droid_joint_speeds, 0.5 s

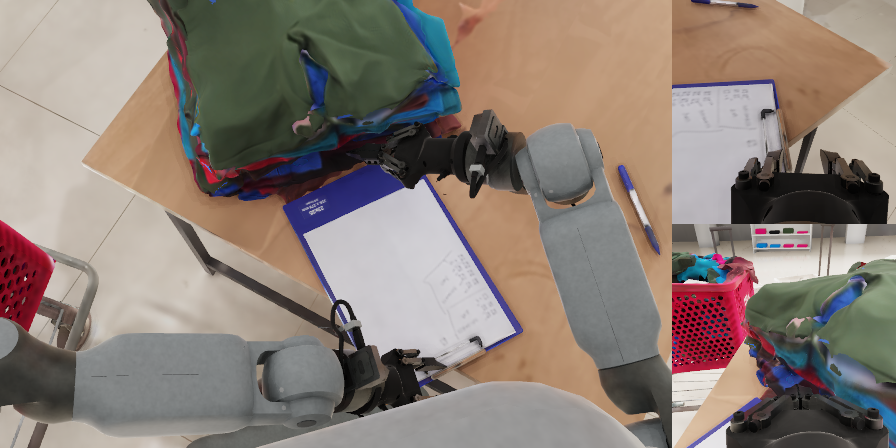R joints 124 -59 -146 91 6 -22 -65, 541 -175 119, 48 74 -47, 84 -55 0, 0. L joints -1 -74 86 -103 -64 23 -9, 201 -222 19, -7 -72 -69, -99 -1 11, 44. Camera 101 -29 1039, 35 -10 -93, -27 -96 0

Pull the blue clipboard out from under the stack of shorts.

[0.00, 0.00, 0.00, 0.00, 0.00, 0.00, 0.00, 1.00, -0.02, 0.01, -0.03, 0.03, 0.01, 0.01, -0.04, 0.55]
